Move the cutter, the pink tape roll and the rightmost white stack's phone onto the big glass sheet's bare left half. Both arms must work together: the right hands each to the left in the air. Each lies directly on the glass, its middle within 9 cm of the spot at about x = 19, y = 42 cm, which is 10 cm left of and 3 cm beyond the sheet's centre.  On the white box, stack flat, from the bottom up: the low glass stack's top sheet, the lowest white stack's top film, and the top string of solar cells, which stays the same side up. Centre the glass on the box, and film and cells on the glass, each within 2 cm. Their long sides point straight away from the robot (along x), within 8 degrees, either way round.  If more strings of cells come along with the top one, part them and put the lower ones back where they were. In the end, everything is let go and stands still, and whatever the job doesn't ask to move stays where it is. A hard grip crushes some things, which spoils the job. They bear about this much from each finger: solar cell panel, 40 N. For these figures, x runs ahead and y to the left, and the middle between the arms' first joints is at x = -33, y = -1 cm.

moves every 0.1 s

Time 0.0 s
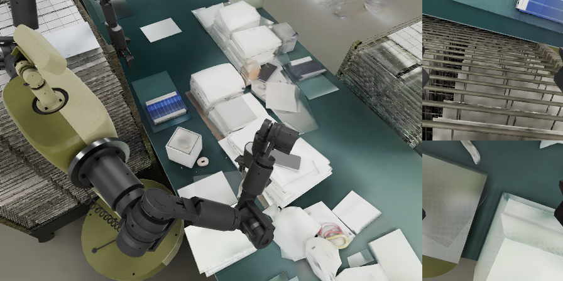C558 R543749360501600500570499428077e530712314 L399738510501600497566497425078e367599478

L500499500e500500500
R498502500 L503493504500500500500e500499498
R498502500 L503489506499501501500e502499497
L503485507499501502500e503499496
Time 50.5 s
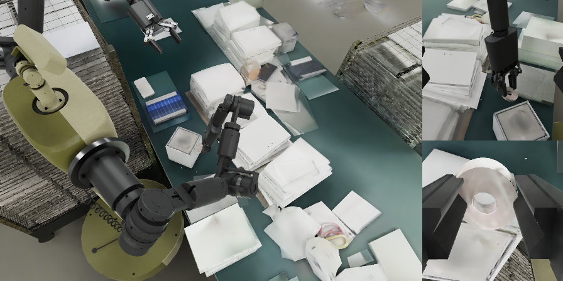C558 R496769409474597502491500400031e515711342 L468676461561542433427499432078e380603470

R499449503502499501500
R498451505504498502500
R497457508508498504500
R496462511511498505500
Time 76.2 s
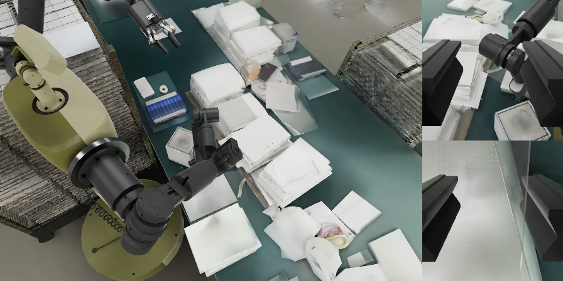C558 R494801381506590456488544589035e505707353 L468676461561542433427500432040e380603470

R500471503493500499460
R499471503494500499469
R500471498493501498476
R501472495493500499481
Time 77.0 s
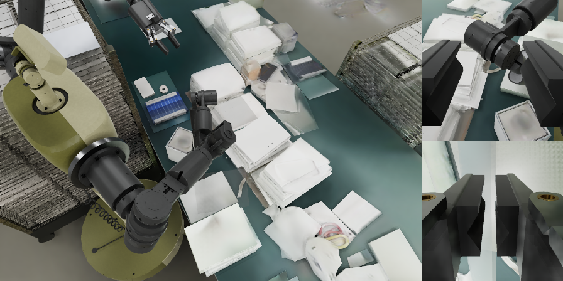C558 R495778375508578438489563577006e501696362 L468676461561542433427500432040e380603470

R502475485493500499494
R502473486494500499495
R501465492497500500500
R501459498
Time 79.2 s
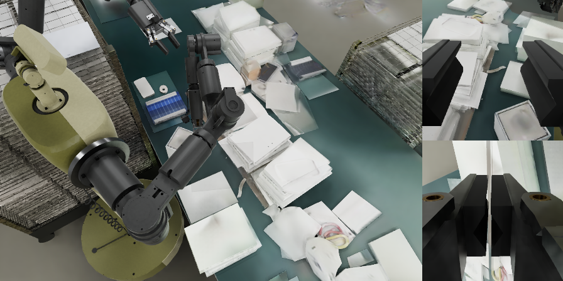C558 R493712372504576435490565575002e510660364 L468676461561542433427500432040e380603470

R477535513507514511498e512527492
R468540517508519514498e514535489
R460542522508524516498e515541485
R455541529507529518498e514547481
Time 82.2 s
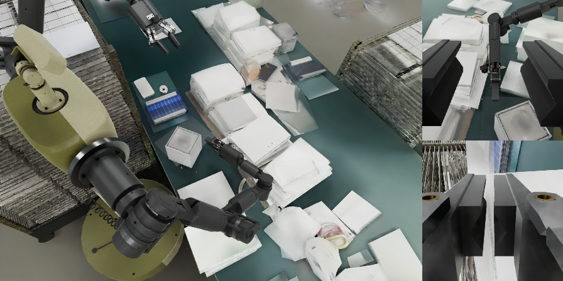C558 R500776422433527569519596481005e513728314 L468676461561542433427500432040e380603470

R499502499500499500495
R499502499500499499495
R499502499
hold
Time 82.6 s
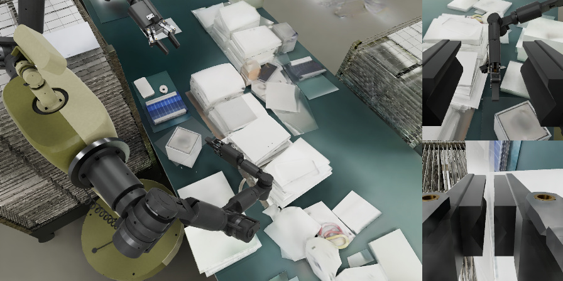C558 R500776422433527569520596481005e513728315 L468676461561542433427500432040e380603470

hold
hold
R500500500500500500527
R500500500500500500527
R500500500500500500524
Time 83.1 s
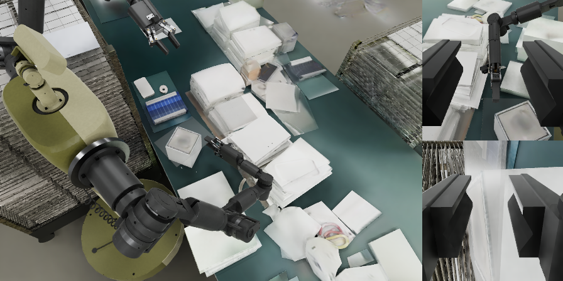C558 R499776422433528568520596481026e513728315 L468676461561542433427500432040e380603470

R500500500500500500508
hold
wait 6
R504497496
R507494492
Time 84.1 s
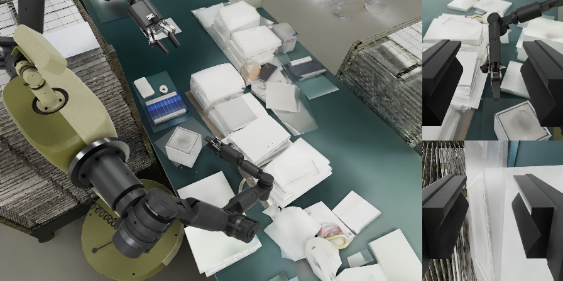C558 R500776421432528568520596481029e514727314 L468676461561542433427500432040e380603470

R509494491
R509494491
R509494491
R508495492
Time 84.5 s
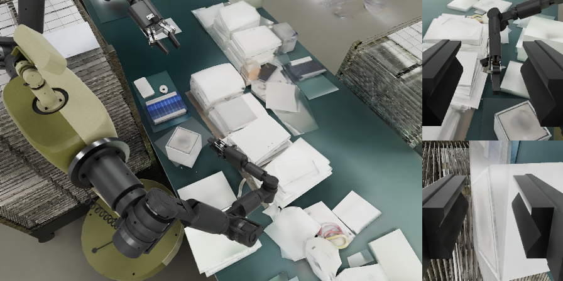C558 R503773417432528568520596481029e516727311 L468676461561542433427500432040e380603470

R507480494500500500512
R506463494500500500512
R506458494501500500510
R506458494
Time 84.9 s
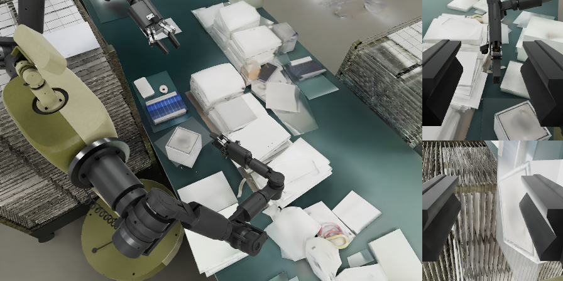C558 R506758414432527568519596481039e519725304 L468676461561542433427500432040e380603470

R505460494
R506458494
R504476497
R501495500
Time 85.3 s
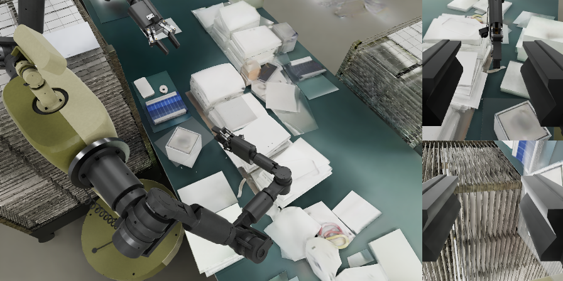C558 R508745413432527568520596481039e522723300 L468676461561542433427500432040e380603470

hold
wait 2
R499504499498500498500e501499499
R495514496495497494500e504496499
R490527492491494489500e508492501
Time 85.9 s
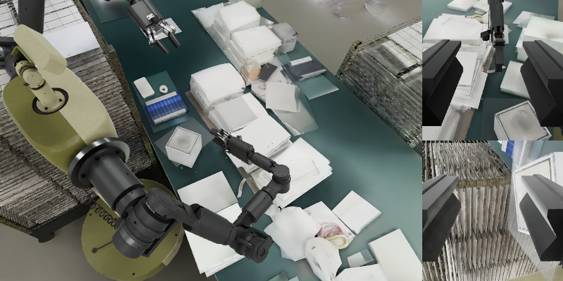C558 R505750411432535564526594477039e523722300 L468676461561542433427500432040e380603470

R491537487487493484500e511488501
R497546481484492480500e513485501
R507551475482492476500e515481502
R520552470482492472500e516479501
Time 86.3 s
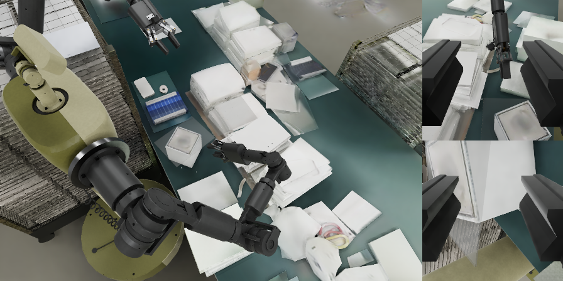C558 R506770402442569544557572460039e529715300 L468676461561542433427500432040e380603470

R533548466483492469500e516477500
R545540466485494468500e516477498
R554529468488495468500e515477497
R556519472490495470500e513478497
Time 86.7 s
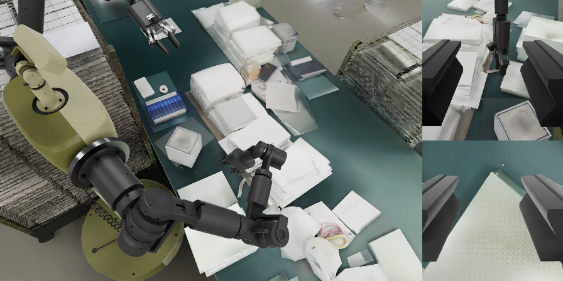C558 R522785390474593525582535455039e534707299 L468676461561542433427500432040e380603470

R554510477492496474500e511480498
R548502483495497478500e509484497
R537498488497497483500e506488497
R521498494498498490500e504492499
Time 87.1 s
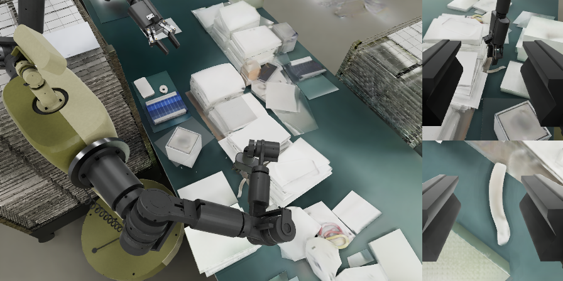C558 R543787382506599516591501458039e538700298 L468676461561542433427500432040e380603470

R508499498499500497500e502497500
R502499500
hold
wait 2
R498521497500498500500e496508496
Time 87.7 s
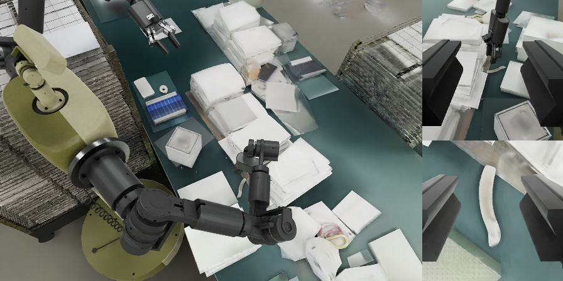C558 R544788382508598516591500458039e538700298 L468676461561542433427500432040e380603470

R493558489500495500500e487523490
R490564485500494500500e485526488
R492534490e492514493
R497508498
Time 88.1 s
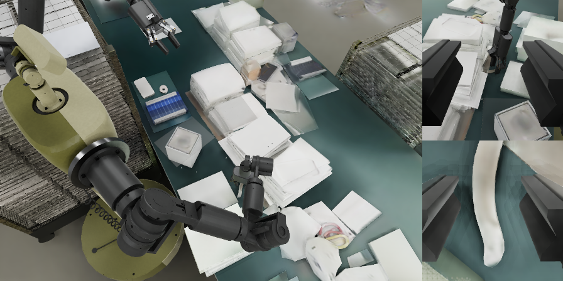C558 R542807377506599516593500464039e534707295 L468676461561542433427500432040e380603470

hold
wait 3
R500501500
R499502500
R499502501
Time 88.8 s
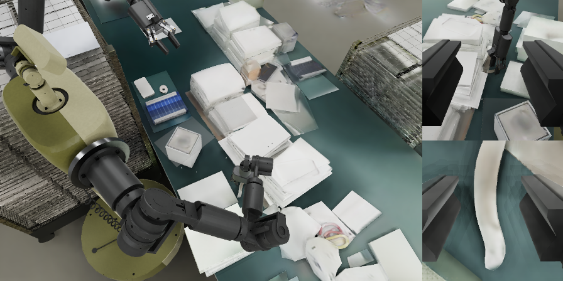C558 R542807378507598516593500464039e534707295 L468676461561542433427500432040e380603470

R499502501
R499502500
R499502500
R500502500
